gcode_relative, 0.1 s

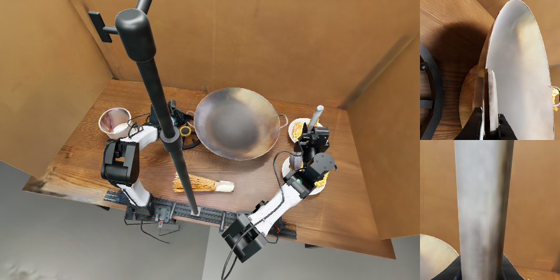R 274 -374 380, 99 -6 11, -7 -99 13, 17. L 441 106 184, 62 -63 -46, 2 -57 82, 9. Camera -164 -45 984, 51 3 -86, 6 -100 0

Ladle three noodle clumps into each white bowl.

T1 G91 G1 X5.8 Y10.3 Z12.6 A-0.5 B0.3 C0.5 S0.0
T2 G91 G1 X0.0 Y0.0 Z0.0 A0.0 B0.0 C0.0 S0.0
